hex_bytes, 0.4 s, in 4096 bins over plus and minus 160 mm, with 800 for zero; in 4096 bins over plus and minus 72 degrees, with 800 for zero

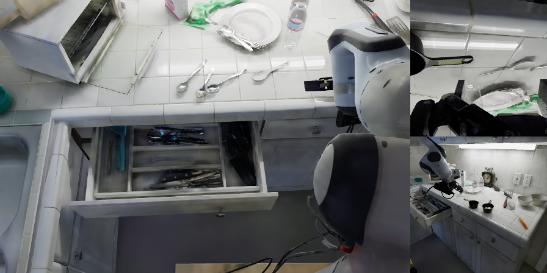R 314 832 595, -28 78 55, -95 -16 -27, 85. Camera 1165, -1 89 46, 100 1 0

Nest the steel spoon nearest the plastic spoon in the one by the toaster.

6EDA5A90781B913826000
